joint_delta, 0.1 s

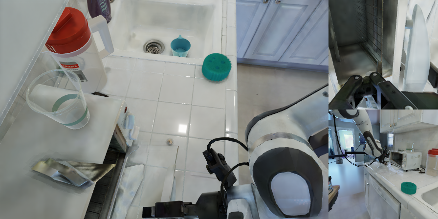R joints 32 49 14 -87 -135 155 50, 613 571 312, 79 40 -47, -46 -13 -88, 65. Camera 589 570 824, 20 -42 -89, -90 -43 0

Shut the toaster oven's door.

R505488505452454449558499
